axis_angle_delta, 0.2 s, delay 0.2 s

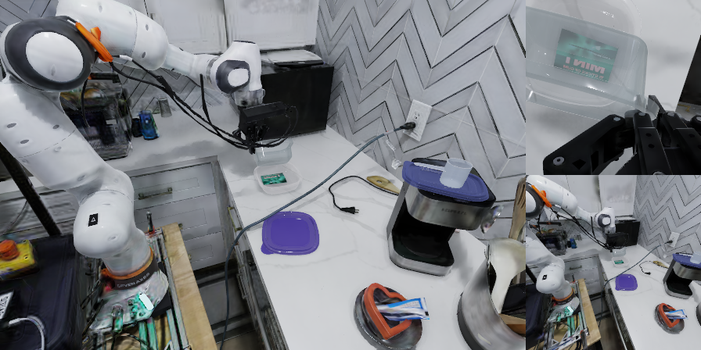R 448 174 149, 1 -6 -100, -100 -5 0, 8. Camera 139 -568 602, 35 74 -57, 90 -44 -2

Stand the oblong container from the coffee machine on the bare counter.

position: -0.9 4.4 -0.5; rotation: 0.97 -0.23 0.01 22.2; gripper: 0.0
